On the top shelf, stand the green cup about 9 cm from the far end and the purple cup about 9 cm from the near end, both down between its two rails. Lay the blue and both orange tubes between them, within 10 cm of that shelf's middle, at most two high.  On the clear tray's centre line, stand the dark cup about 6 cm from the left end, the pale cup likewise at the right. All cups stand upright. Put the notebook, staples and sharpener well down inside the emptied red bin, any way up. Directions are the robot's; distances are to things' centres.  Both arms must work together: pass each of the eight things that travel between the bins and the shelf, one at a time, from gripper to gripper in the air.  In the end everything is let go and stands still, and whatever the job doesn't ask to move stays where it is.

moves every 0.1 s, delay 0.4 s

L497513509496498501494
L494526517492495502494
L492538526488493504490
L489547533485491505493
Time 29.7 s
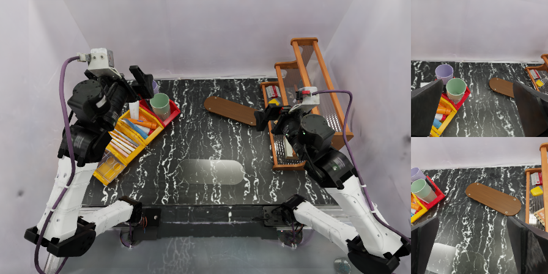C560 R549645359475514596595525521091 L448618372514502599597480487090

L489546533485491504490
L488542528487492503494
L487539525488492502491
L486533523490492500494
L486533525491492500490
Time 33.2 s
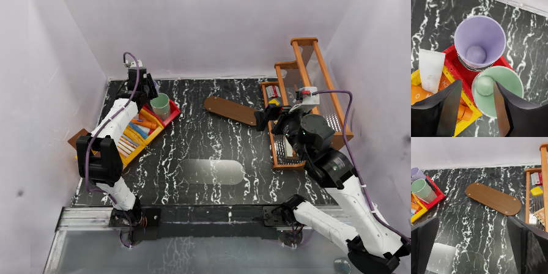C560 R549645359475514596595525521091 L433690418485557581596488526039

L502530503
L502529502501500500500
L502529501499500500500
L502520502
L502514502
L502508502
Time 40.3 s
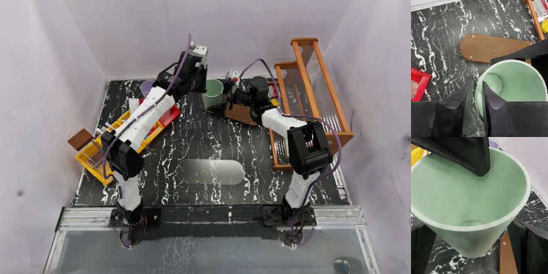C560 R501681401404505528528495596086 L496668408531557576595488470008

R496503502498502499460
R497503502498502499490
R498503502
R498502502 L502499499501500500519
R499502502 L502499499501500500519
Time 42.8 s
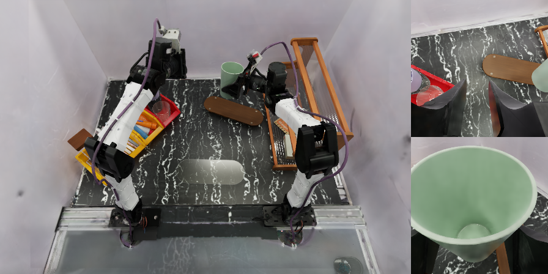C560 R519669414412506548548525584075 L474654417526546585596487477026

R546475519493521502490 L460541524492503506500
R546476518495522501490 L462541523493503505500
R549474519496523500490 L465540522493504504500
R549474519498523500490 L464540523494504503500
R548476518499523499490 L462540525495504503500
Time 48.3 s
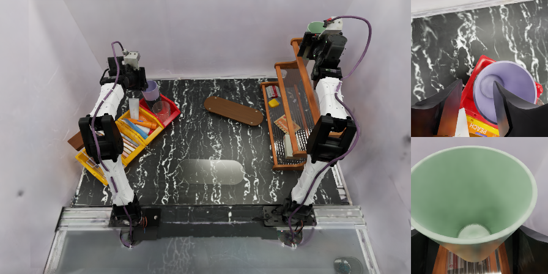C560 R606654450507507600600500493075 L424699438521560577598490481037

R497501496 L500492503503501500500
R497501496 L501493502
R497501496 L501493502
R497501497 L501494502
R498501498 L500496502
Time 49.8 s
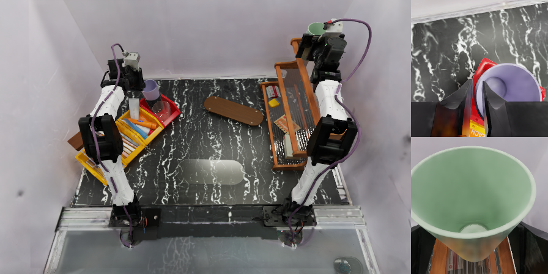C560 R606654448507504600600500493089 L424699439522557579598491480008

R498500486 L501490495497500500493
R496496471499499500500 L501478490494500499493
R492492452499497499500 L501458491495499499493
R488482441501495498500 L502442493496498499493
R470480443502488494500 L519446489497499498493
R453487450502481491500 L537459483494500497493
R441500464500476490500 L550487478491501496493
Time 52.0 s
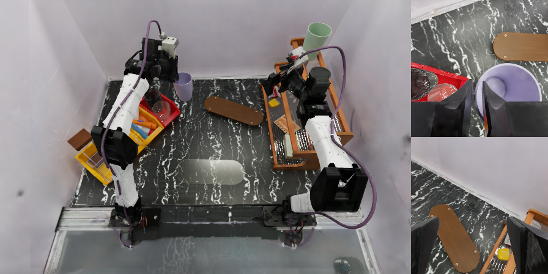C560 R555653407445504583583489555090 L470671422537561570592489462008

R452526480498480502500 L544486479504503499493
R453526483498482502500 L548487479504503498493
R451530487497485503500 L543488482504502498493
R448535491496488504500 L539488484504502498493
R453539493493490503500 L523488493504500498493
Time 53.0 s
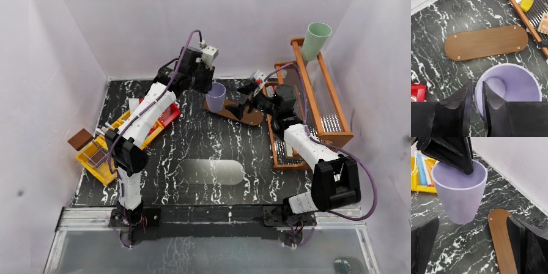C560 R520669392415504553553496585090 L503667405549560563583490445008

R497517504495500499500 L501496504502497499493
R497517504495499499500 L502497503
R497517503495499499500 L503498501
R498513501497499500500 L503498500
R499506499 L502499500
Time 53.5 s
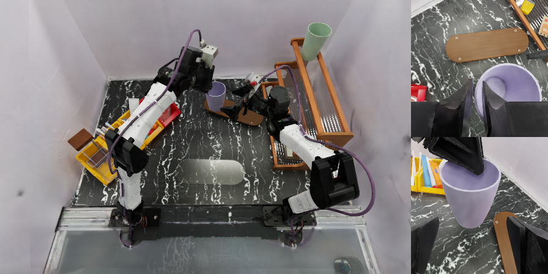C560 R517670391414503551551497586090 L503667406548559565584490447008

hold
R499496500
R499496500 L501502500
R499497500 L501502499
R500498500 L501503499
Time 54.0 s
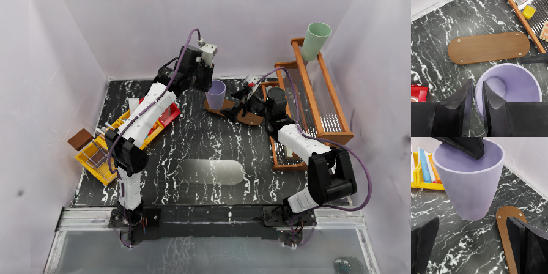C560 R517675393414506551552501586090 L502666407547557567585491449008

L501503500
L501503500
L500503500
L500503500
L500503500
L500503500
L500503500
L500503500
L500503500
L500503500
L500503500
R493499506499502498500 L500503500
R486500511497503496500 L500503500
R479497516497503495500 L500503500
R475497518497503495500 L500503500
R477501518498503496500 L500502500
R479504517498503497500 L500502500
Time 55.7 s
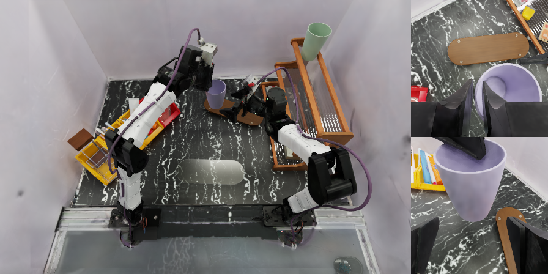C560 R516674393414505551551500586090 L503665407547557567585491449008

R481505515499502497500
R482503513
R488500509500501498460
R494499506501501499460
R498499504501501499460
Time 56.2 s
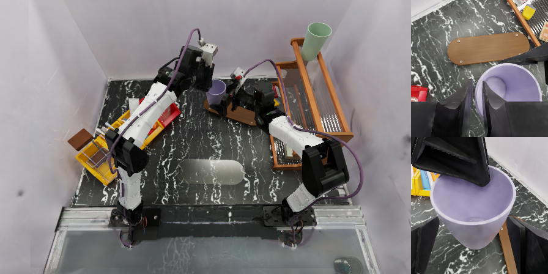C560 R506673398415509551551501586090 L503666407547557567585491449008

R498499503501500499460
R498499503501501499460
R498499503501501499460
R499499503
R498499502
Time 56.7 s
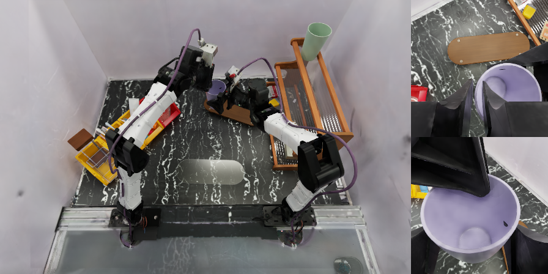C560 R503674400415510552552501585072 L503666407547558567585491449008

R499499502 L500499499500500500519
R499499501 L500499499500500499519
L501499499500500499517
hold
R501498499
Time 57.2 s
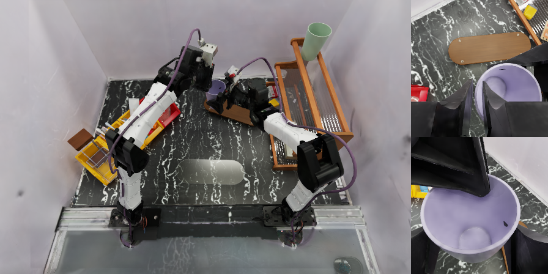C560 R503674400415510551552501586072 L502666407546558568586491449008

R501497499
R501498499
R501498499 L499486500502499498500
R501498500 L499472501505499496500
R502498500 L494455502509495492500
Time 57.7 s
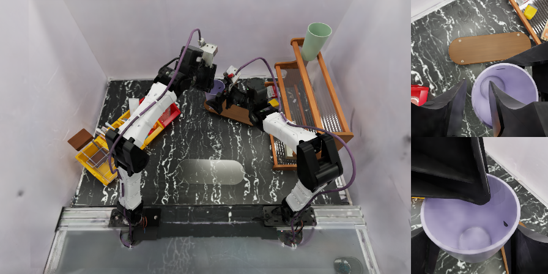C560 R502674401416511552553500585072 L502666407546558568586491449026

R502498500 L488443502513491489500
R514495498490505505490 L465462499505479491500
R526492495481509510490 L443476496498469492500
R547484492473516514490 L434492494493465495500
R565474489470522518490 L431508496489465497500
R568472486474522516490 L437520498488468500500
R562478485477521514490 L445526496488471501500
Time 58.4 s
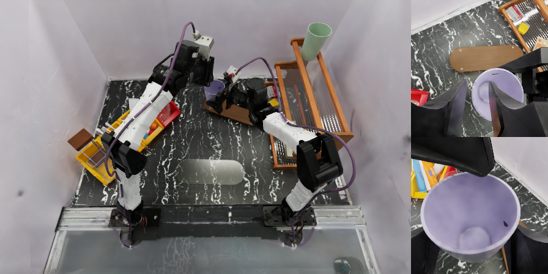C560 R503674401416511553553503584072 L501655407546549574588487454026

R551489487482517510490 L445528494489471502500
R545498489484515507490 L442527491490469502500
R547497489488516504490 L441523491492469503500
R551492487492517502490 L444519491493470503500
R550487486496517500490 L444522490494470504500
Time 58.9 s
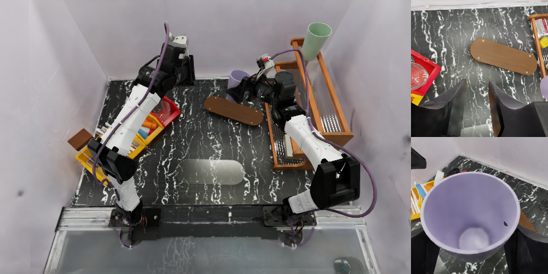C560 R525659399429509570569530566072 L483657406522556580597480488026

R546485485499516499490 L442527489493468505500
R546484486501516497490 L441529487493469506500
R549483486503517495490 L443526488495470506500
R550482487504517493490 L443527486496470507500
R547480486506517492490 L441527485497469508500
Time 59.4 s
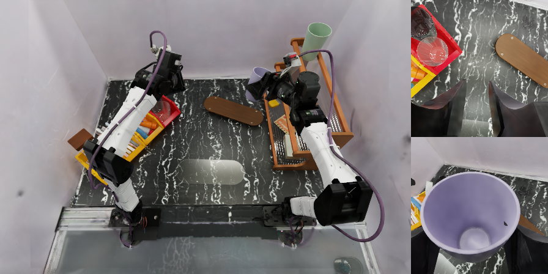C560 R542653396442512581578537551072 L470665404500563578597481516026

R547479485507517490490 L442526485498469509500
R549480484507518489490 L442526485499470510500
R551482483506519489490 L443526484500470511500
R550483483506520489490 L442526483501470512500
R549488483504520489490 L441525483503470512500
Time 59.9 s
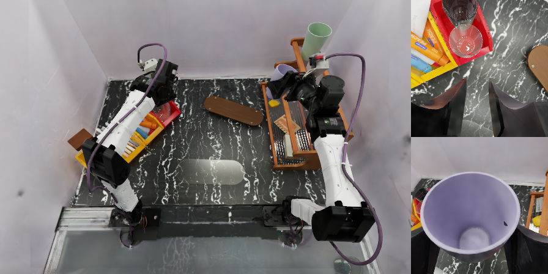C560 R560646390460509591588531535072 L455677400475569568588486546026

R550492483503521489490 L440524482504470513500
R554499482502522489490 L440526482505470514500
R556503480501524489490 L441525482506471515500
R556515479498524489490 L448522483504476514500
R555528480494523491490 L456520484501481513500
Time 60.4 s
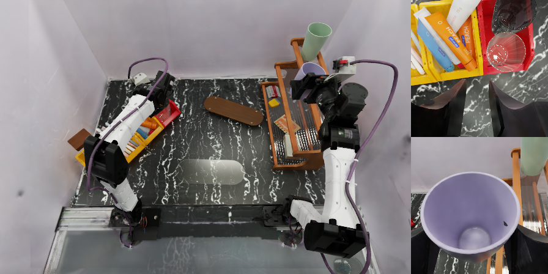C560 R579638383485503599598516514072 L438692396448567553569495573026

R545536486492519494490 L468511489500488511500
R537536491492515497490 L477506492499492510500
R521528497493509499490 L482504493498494509500
R513520499495505500490 L483503493497495508500
R508514500497503500490 L483503492496496508500
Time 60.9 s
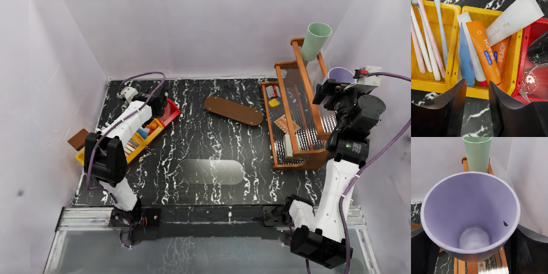C560 R599636375514499599599503486072 L424702391431561540548497588026

R506513500497502500490 L483503492495496508500
R505513500497502500490 L485503492495497508500
R504513501497502500490 L489502493496498506500
R504511501 L493501494497499504500
R503507500 L496499496
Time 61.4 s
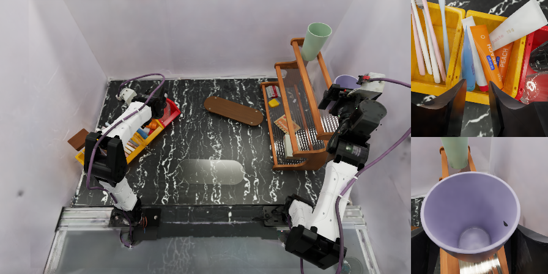C560 R605641373522503597597501477072 L422703391429559539545496589026

R501503500 L498499498
hold
hold
hold
hold
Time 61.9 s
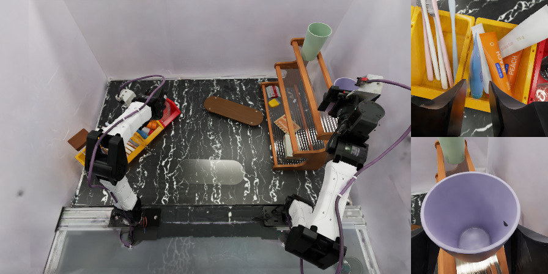C560 R606644373524506597597500476072 L419703389424555535543501591026

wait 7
R499506499501499500490 L493506507
R498512497 L485511513499501500500
R498518497 L477517515
R499516498 L476522516498501500500
R500514500503500500490 L480524513498501499500
R501514501503500500490 L484523511498501498500
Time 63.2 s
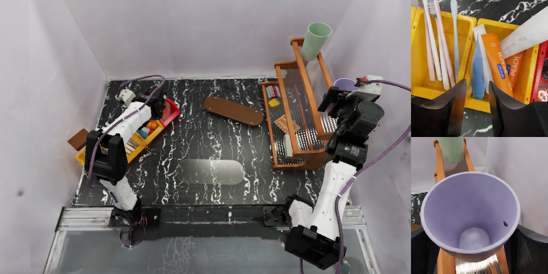C560 R606646373525506597597500475072 L417703389424555534542502591026

R501506501503500500490 L492517509
R501500501503500499490 L498511507
R501500502 L503508506
R501500502 L504507505
R501500502 L504507504
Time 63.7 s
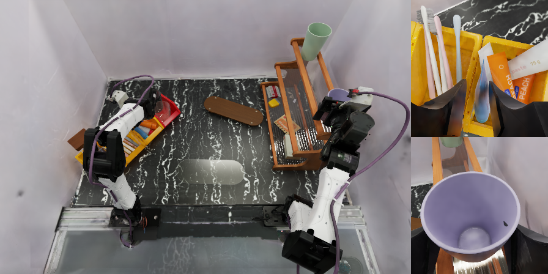C560 R606654371525507597597500475072 L407709392422555531540505592026

R501500502 L504507503
L503507503
L502506502
L502503501
hold
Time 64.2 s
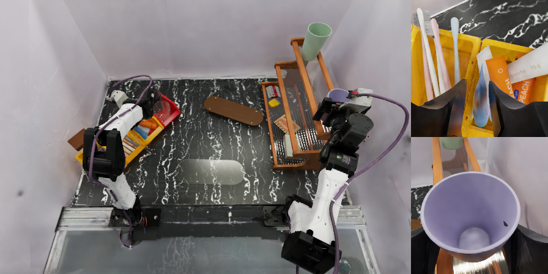C560 R606654371525506597597500475072 L407710393423555531540504591026

hold
hold
hold
R499500500500500501519 L500499500501500501474
R499500500500500501519 L500499500501500501474
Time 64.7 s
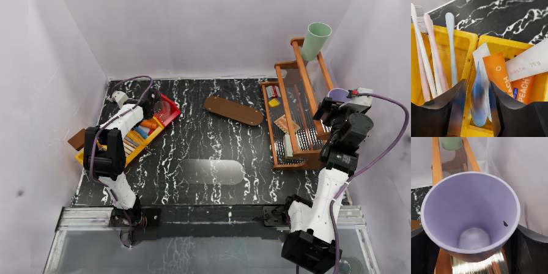C560 R606654372525506597597500475072 L407712393424556532541504591026

R500500500500500501518 L500499500501500501483
L500499500501500500487
L500499500501499500487
L500499500501499500487
hold
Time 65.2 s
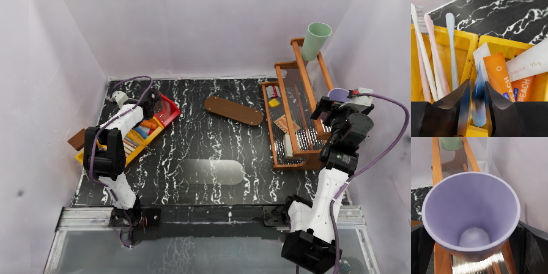C560 R606654372525505597597500475088 L407712393424556532541505591014

R493503486497497501500 L497488499499500500490
R486505472495495503500 L494478499498500501490
R479503455494495504500 L493462499501500500490
R473498445493494504500 L492446501505500499490
R468494450490493506500 L497432499512501497490
R465491458487492508500 L503424497519502494490
R460493475484487510494 L517437498518506490490
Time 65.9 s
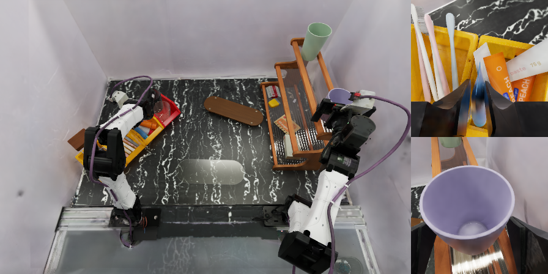C560 R606655368525507597597502475090 L407711393424556532542505591014

R457500484480485512494 L530453503514509486490
R458506494480482512492 L544471509510513483490
R458508499480480511500 L555482512508515481490
R461510501481479510494 L557485510508515480490
R461507501483478509500 L554480509510514480490
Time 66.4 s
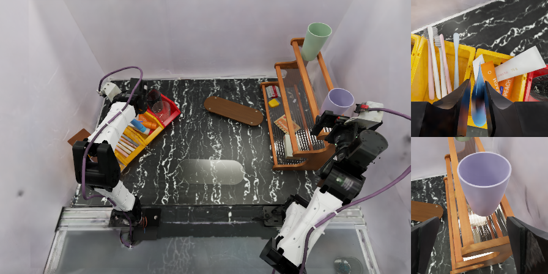C560 R597646351520512597598505479087 L408692393427555541543490590014

R459504503485476509495 L553475510511512479490
R457504504486475509500 L554471511512512478490
R458503504487476509495 L556470512513512478490
R461502504489477508500 L558470511512513477490
R460503506489476508494 L556469512513512477490
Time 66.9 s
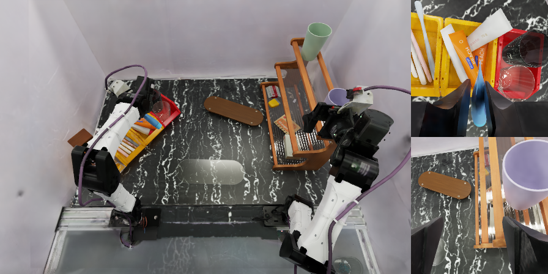C560 R584646354495533594599516500079 L425691395446564554554477581014

R456503509489473509500 L555467513513511477490
R457503510489473509495 L558464514514511476490
R460502508491475508500 L562462514514512474490
R459504510491475508494 L561461514513512474490
R454501509493473508500 L558461514513512475490
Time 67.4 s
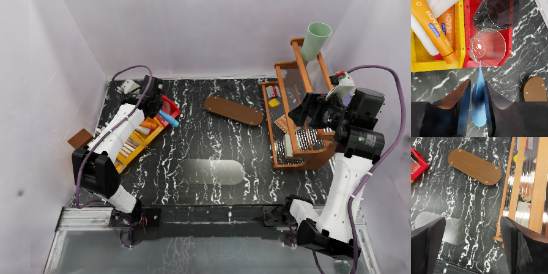C560 R572648360467545583593530521072 L443690397468570564558462572014

R453500512494473508494 L559461514512512475490
R456502513494474508500 L563462513512512474490
R455504514495474508494 L565462513511513473490
R452503516497473508500 L566463513510513473490
R452502515499474508494 L566464513509513473490
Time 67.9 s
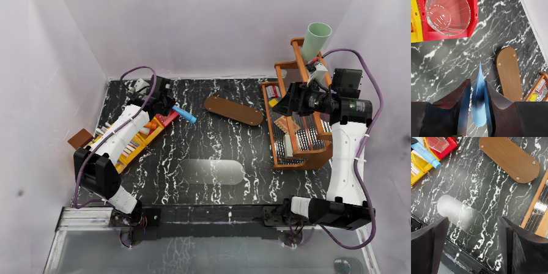C560 R558653369441551563581543540064 L461687398492570570557445562014

R455501515501476508500 L567463512509514472490
R453501518504476509495 L558466511509512476490
R449499522507474510500 L548468510508510480490
R447501524509474510500 L533469509508506485490
R448503524509475510500 L523470508507504489490
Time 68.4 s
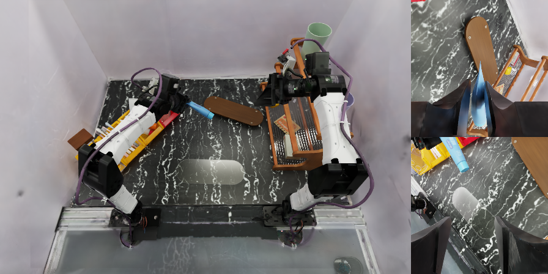C560 R543659379423550539564554555057 L480683400516566573549430552014

R458502516508480508500 L516470508507503491490
R466498511507484507500 L514471508507503492490
R478492502506489505500 L513472508506503492490
R486488496505492504500 L513472507506503492490
R491487492504493504500 L511475506506502493490
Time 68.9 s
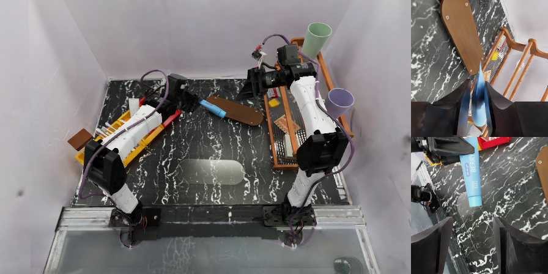C560 R528665390413544521546557568053 L491682400529562572544424548014

R492487491503494504500 L507483504504501495490
R492488491503494503500 L504493501502501498490
R493489491502494503500 L502498499
R494491492502495503500
R496496493500496502500
